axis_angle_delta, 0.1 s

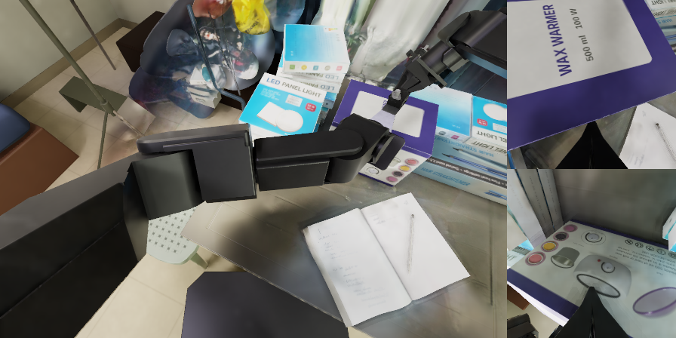R 665 -326 137, -14 52 -84, -39 -81 -44, 0. L 506 -237 136, 39 -55 -74, -70 -70 16, 0. Base. Camera 217 25 555, 49 1 -87, 0 -100 -2

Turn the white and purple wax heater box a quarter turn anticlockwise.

right position: -0.1 1.1 -0.6; rotation: 0.46 0.37 0.81 0.9
left position: 0.4 0.1 0.0; rotation: 0.68 -0.71 0.19 0.6
base: 0.0 0.0 0.0
